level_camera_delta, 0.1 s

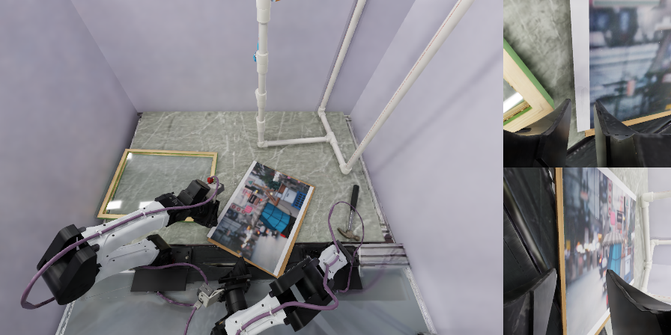R -30 801 94, -30 34 89, 24 -88 42, 48. L -130 815 250, 44 87 22, 83 -31 -45, 22. Camera 855, 2 86 52, 100 -2 0

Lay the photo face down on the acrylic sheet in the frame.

R499495500508496494501 L500500500500500500499
